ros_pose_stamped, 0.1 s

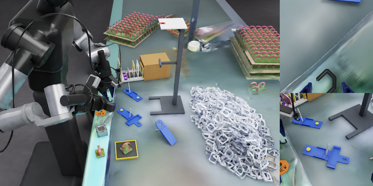R 250 -225 271, 43 75 -50, 87 -50 0, 103. L 225 81 25, 18 -17 -97, -68 -73 1, 36. Camera 384 -1032 962, 1 78 -63, 100 -2 -1
right_pose: {position: {x: 0.2503, y: -0.2253, z: 0.2711}, orientation: {x: -0.750, y: -0.432, z: -0.433, w: 0.251}}
right_gripper: {position: 0.1034}
left_pose: {position: {x: 0.2253, y: 0.0810, z: 0.0249}, orientation: {x: 0.923, y: -0.364, z: 0.114, w: 0.049}}
left_gripper: {position: 0.0356}

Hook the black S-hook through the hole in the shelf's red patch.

right_pose: {position: {x: 0.2504, y: -0.2252, z: 0.2711}, orientation: {x: -0.750, y: -0.432, z: -0.433, w: 0.252}}
left_pose: {position: {x: 0.2263, y: 0.0802, z: 0.0189}, orientation: {x: 0.923, y: -0.364, z: 0.113, w: 0.048}}
left_gripper: {position: 0.0367}
